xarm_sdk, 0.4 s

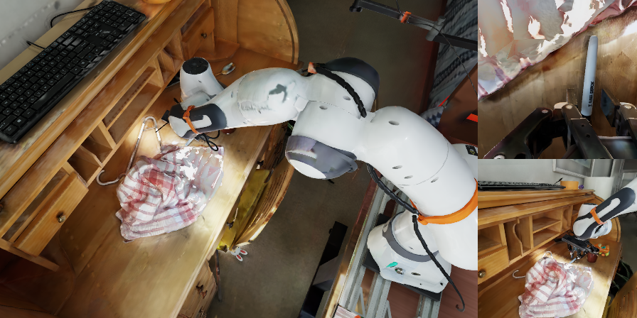R 720 -94 200, 14 -4 -99, 99 -5 14, 33. Camera 276 424 1113, 24 -46 -86, -88 -47 0
arm.set_servo_cartesian([720.3, -93.8, 200.1, 171.7, 1.7, 86.7])
arm.set_gripper_position(316)

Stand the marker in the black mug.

arm.set_servo_cartesian([726.3, -89.0, 186.2, 171.3, 0.0, 86.5])
arm.set_gripper_position(309)
